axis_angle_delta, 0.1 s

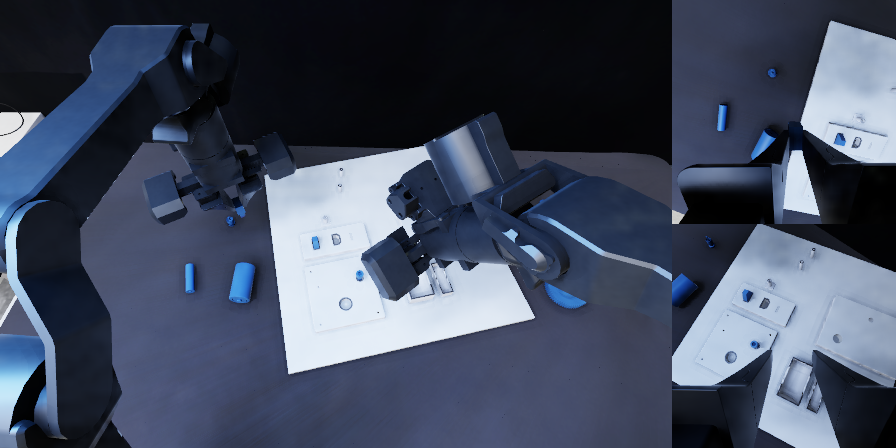R 352 0 127, 43 35 -83, 63 -78 0, 36. L 401 249 130, 10 5 -99, 48 -88 0, 9. Camera 118 70 538, 52 6 -85, 5 -100 -4

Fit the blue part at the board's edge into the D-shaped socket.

right position: 0.1 -0.6 0.4; rotation: 0.59 -0.77 0.24 1.8; gripper: 3.6
left position: 0.0 -0.4 0.7; rotation: -0.02 -0.01 1.00 2.1; gripper: 0.2
